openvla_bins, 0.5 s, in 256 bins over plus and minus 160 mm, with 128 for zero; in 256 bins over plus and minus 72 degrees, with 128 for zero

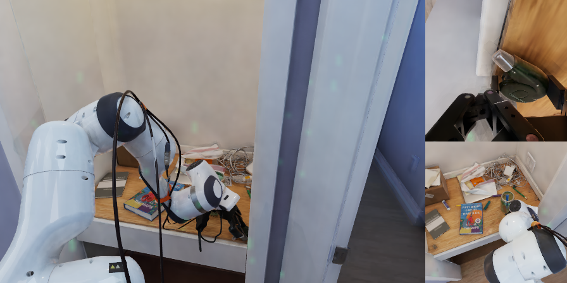R 119 344 1012, 53 78 34, 5 -43 90, 57. Camera 761, 0 -90 -43

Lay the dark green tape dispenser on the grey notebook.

35 93 128 122 110 127 49
